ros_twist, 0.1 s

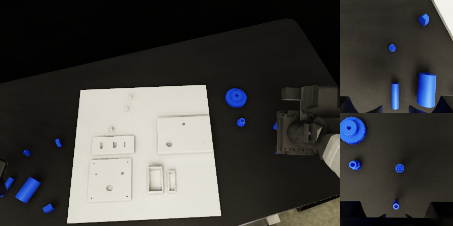R 295 -355 63, 37 -13 -92, -34 -94 0, 32. L 414 367 49, 29 -25 -92, -64 -76 0, 44. Camera 146 -5 777, 42 -12 -90, -29 -96 0

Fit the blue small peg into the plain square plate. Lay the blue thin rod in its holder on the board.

right_twist: {linear: {x: 0.015, y: -0.007, z: -0.036}, angular: {x: 0.00, y: 0.00, z: 0.00}}
right_gripper: {position: 0.032}
left_twist: {linear: {x: 0.017, y: -0.011, z: -0.047}, angular: {x: 0.00, y: 0.00, z: 0.00}}
left_gripper: {position: 0.044}
